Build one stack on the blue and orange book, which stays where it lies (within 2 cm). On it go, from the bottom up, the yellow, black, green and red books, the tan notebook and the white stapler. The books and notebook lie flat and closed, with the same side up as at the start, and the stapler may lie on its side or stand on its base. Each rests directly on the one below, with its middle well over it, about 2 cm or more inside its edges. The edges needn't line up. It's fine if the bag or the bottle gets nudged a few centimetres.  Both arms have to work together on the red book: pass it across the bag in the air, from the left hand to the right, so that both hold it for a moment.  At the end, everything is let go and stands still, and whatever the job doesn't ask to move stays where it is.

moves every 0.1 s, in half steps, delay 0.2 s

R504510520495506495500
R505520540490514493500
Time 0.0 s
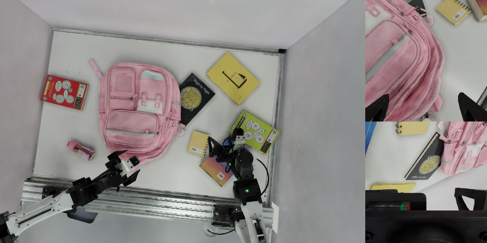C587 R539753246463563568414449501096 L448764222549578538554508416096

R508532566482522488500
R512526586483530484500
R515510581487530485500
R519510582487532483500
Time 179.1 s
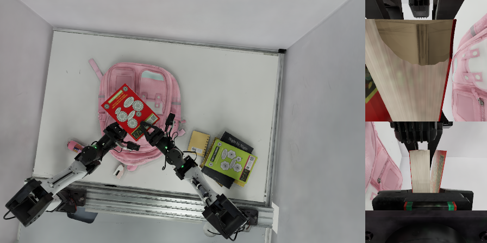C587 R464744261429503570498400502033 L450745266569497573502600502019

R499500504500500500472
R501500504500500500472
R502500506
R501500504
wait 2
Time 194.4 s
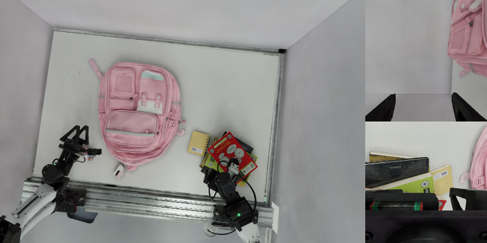C587 R532762210480593531417467545078 L399745260537497593500600503078

R447488554507496473500 L449492518504482499500
R441498550505492474500 L450492516504484499500
R445504547504492472500 L456490512504486499500
R448506544503492472500 L460490511504486499500
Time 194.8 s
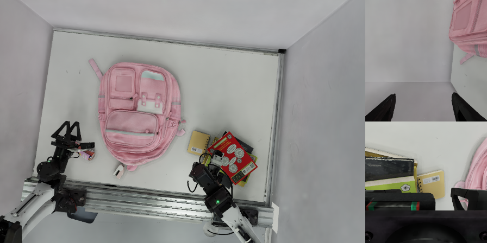C587 R521765216490596527410479539083 L391746263528498596500600502078

R443516541500488469505 L467490507504490499500
R446520538499488467505 L474490505504492499500
R450518537499488467500 L476490505504492499500
R470538527503492474500 L484488502504496499500
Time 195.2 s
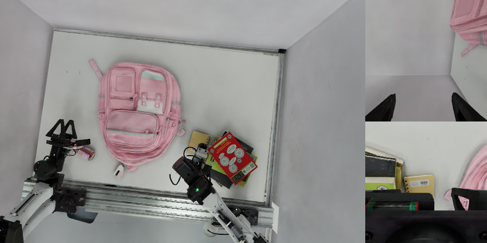C587 R510769221499597523405492532087 L385746264522498598499600502078

R497554518505496482500 L492490502
R513542511507500490500 L496488501
R511540511509500493500 L498488501
R507534517509500495500 L498488501
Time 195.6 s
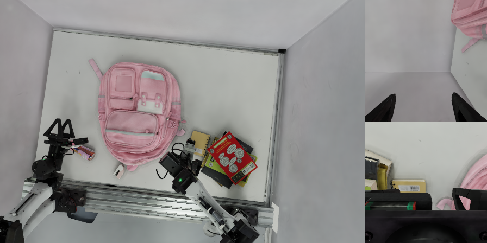C587 R505777223506598521404501528087 L383746265520498598499600502078

R503534518511500495500 L498488501
R507536517509500493500 L500490500
R507540517509502493500 L500490500
R507540517509502495500 L500490500
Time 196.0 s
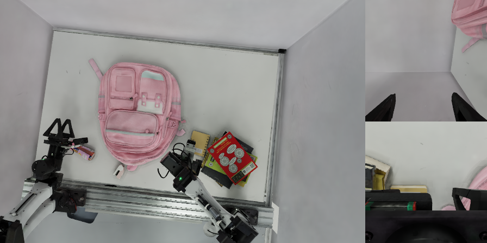C587 R506783222507598521404501528088 L383746265520498598499600502078

R507530517509502495500 L500490500
R507526517509502495500 L500490500
R505520517509500495500 L500492500
R507522517509500495500 L500494500
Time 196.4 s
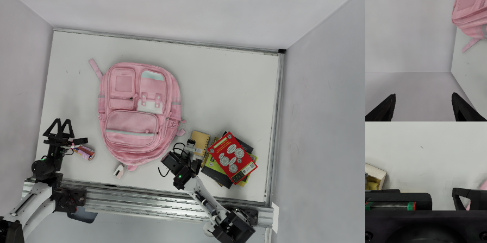C587 R506789223507598521404501528088 L383745265520498598500600502078

R510520512509500493500 L500496500
R510518512509500493500 L500496500
R508516514509500493500
R510516514507502494500
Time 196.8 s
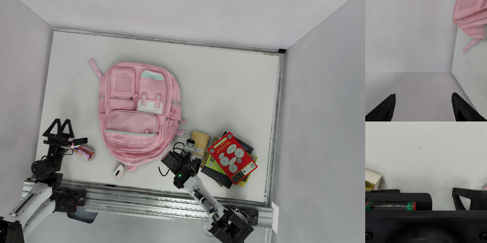C587 R505792223506598521404500527088 L383745265520497598500600503078

R510514514507502494500
R511512511507502494500
R511506511507500494500
R511502511507500494500
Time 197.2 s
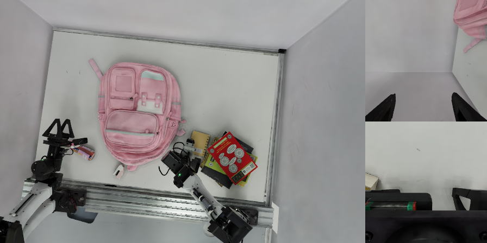C587 R505794223506597522404500527088 L383745265520497598500600503078

R511500511506500492500
R511500511506502492500
R511500511506502492500
R511500509504502493500
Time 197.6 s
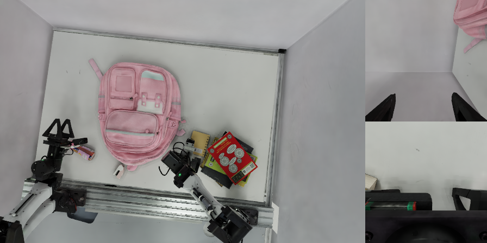C587 R505795223506597522404500527088 L383745265520497598500600503078

R507498509505502495500
R505498505
R503498503
hold
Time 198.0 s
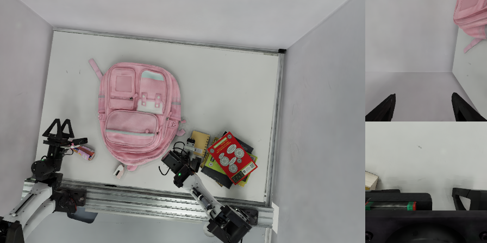C587 R506795224508597524404502527088 L383745265520497598500600503078

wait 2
R500498506
R500496515
R500496523
R501494527
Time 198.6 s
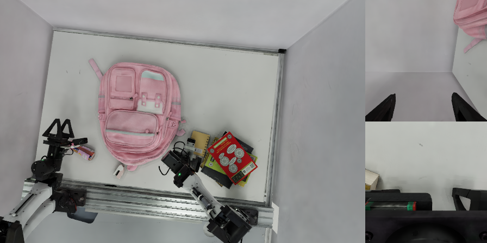C587 R507795225509596525404502528088 L383745265520497598500600503078

R504494530
R505494532
R505494540
R507496546
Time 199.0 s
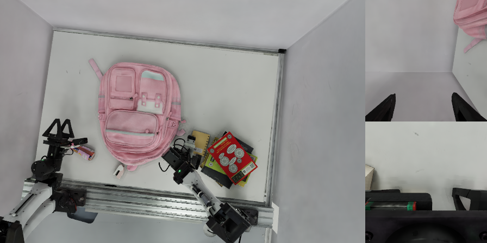C587 R507795229510596525404502529088 L383745265520497598500600503078

R506496552
R507496554
R506496559497494503500
R507496562497494503500
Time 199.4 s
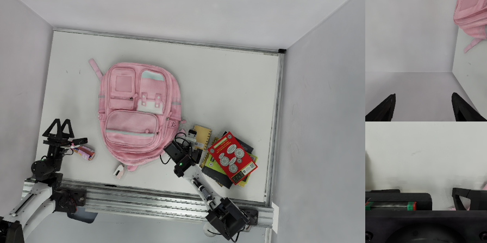C587 R508795235510596525405502530088 L383745265520497598500600503078

R506496550497494503500
R501496539497494503500
R498498521495494504500
R495496518495494504500
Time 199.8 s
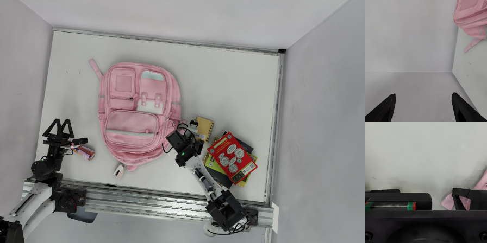C587 R510795246511596526405503530088 L383745265520497598500600503078

R495496512495496505500
R496496507495496505500
R493496491495496505500
R491496482495496505500
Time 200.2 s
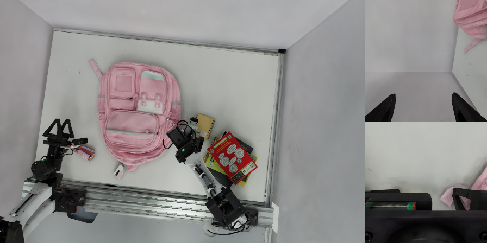C587 R510795248511596526404504529088 L383745265520497598500600503078

R491480476495496505500
R491462467495496505500
R493438469495498505500
R491414469498498507500
R488378479500498508500
R485350490503500510500
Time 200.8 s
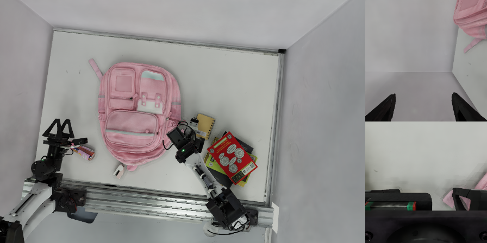C587 R511793245513596523404507528088 L383745265520497598500600503078

R478332488503500512500
R477330471501500510500
R475400447498500507500
R476464436495500504500
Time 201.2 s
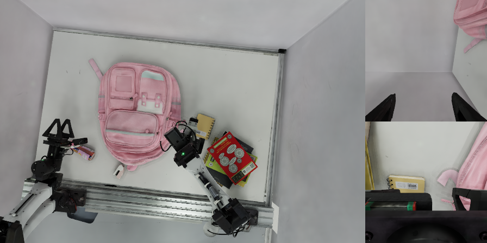C587 R509776246511596526404504528088 L383745265520497598500600503078

R479516433494502502500
R487528447494504502500
R492524471500506506500
R490514493505506509500
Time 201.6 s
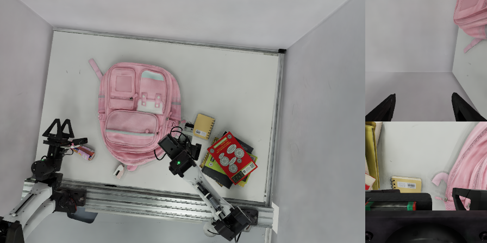C587 R505771239512596524403506525088 L383745265520497598500600503078

R490514501507504510500
R490510503507504510500
R490508501505502511500
R490506501505502509500
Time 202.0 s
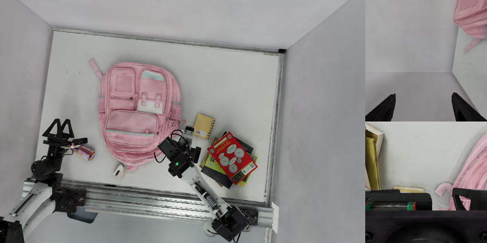C587 R506776236513597522404507527088 L383745265520497598500600503078

R490506501505502509500
R490510501505502509500
R491508498504502507500
R491504498502502508500
